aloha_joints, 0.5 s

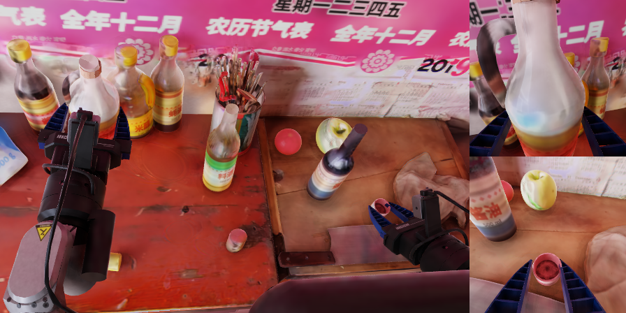R joints 20 -20 -1 -105 122 -25 45, 371 -270 25, 84 22 -50, 26 -97 0, 37. L joints 5 31 -2 -102 -44 2 24, 503 317 188, 99 -10 -6, -10 -99 -9, 82. Camera 9 218 825, 52 -19 -83, -10 -98 16
[0.082, 0.544, -0.043, -1.775, -0.767, 0.039, 0.412, 0.81, 0.343, -0.342, -0.012, -1.840, 2.137, -0.429, 0.785, 0.36]

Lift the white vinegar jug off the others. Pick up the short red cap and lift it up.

[0.156, 0.563, -0.083, -1.849, -0.129, 0.128, 1.041, 0.40, 0.343, -0.342, -0.012, -1.840, 2.137, -0.429, 0.785, 0.00]
